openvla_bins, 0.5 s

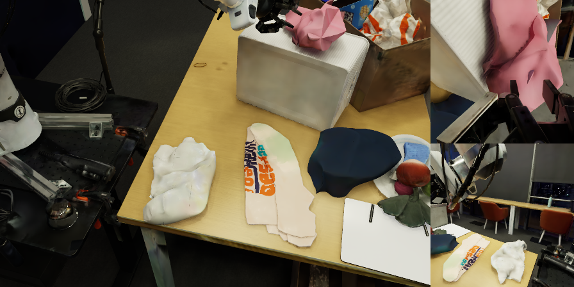R 213 -342 988, 77 12 63, 49 -73 -47, 35. Camera 866, 0 -68 -73

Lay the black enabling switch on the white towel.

128 128 128 128 128 128 101
